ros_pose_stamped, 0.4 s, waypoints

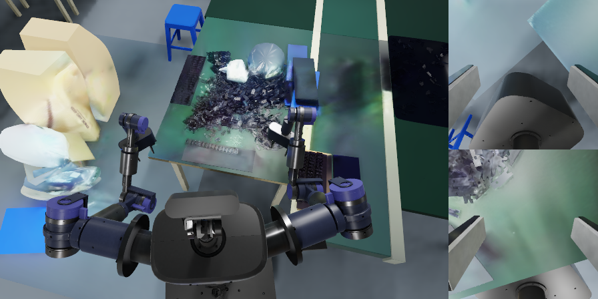R 450 -343 86, 0 0 -100, -63 -77 0, 70. L 468 338 81, -2 -1 -100, 53 -85 0, 71. Camera -179 -49 1296, 47 -1 -88, -6 -100 -2
right_pose: {position: {x: 0.4496, y: -0.3433, z: 0.0863}, orientation: {x: 0.942, y: -0.336, z: 0.001, w: 0.001}}
right_gripper: {position: 0.0699}
left_pose: {position: {x: 0.4678, y: 0.3382, z: 0.0810}, orientation: {x: 0.962, y: 0.274, z: -0.011, w: 0.001}}
left_gripper: {position: 0.0706}

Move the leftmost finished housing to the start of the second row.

right_pose: {position: {x: 0.4743, y: -0.2196, z: 0.0811}, orientation: {x: 0.803, y: -0.595, z: -0.011, w: -0.009}}
right_gripper: {position: 0.0604}
left_pose: {position: {x: 0.5233, y: 0.2103, z: 0.0786}, orientation: {x: 0.874, y: 0.486, z: -0.017, w: 0.007}}
left_gripper: {position: 0.0601}
